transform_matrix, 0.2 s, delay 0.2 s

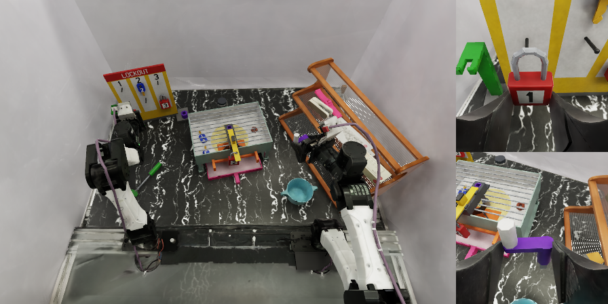R 265 -223 274, 87 46 -15, 47 -88 -1, 57. L 488 430 125, 97 25 -6, 25 -97 0, 42. Camera -192 2 962, 51 2 -86, 1 -100 -2
right matrix: 0.136 0.466 0.874 0.265 0.061 -0.885 0.462 -0.223 0.989 -0.009 -0.149 0.274; gripper: 0.057
left matrix: 0.056 0.251 0.966 0.488 0.017 -0.968 0.250 0.430 0.998 0.002 -0.058 0.125; gripper: 0.042

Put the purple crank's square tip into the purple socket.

right matrix: 0.140 0.466 0.874 0.265 0.061 -0.885 0.462 -0.223 0.988 -0.011 -0.152 0.273; gripper: 0.016
left matrix: 0.048 0.258 0.965 0.519 0.018 -0.966 0.258 0.441 0.999 0.005 -0.051 0.115; gripper: 0.000
